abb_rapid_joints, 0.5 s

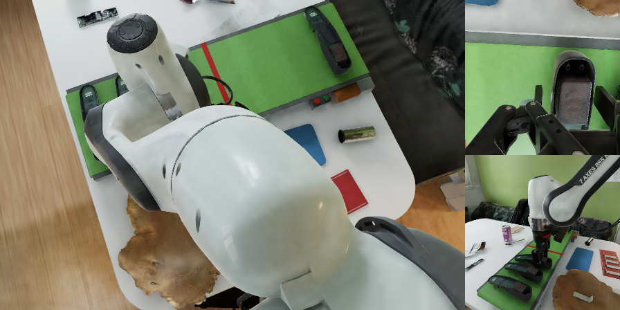R joints 21 33 9 -105 -7 139 7, 560 317 93, -1 0 -100, -45 89 0, 59. Camera 298 178 854, 24 0 -97, 5 -100 1
MoveAbsJ [20.8,33.0,9.4,-105.4,-7.5,139.4,7.0], vmax, fine, tool0;
g_MoveTo 58.8;

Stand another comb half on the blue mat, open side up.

MoveAbsJ [20.8,33.0,9.4,-105.3,-7.5,139.6,7.1], vmax, fine, tool0;
g_MoveTo 0.4;
